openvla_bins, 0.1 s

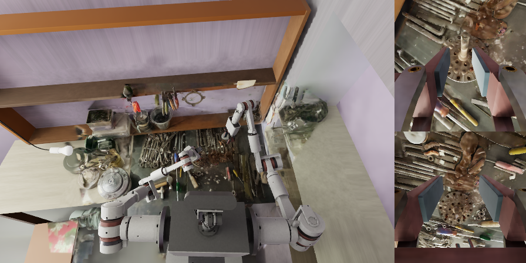R 191 50 1320, -11 56 82, 35 80 -50, 43. L 10 140 1321, 25 9 96, 58 78 -22, 26. Camera 1351, -1 -55 -83

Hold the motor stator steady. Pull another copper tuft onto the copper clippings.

128 128 128 128 128 128 143 125 143 139 128 128 129 92
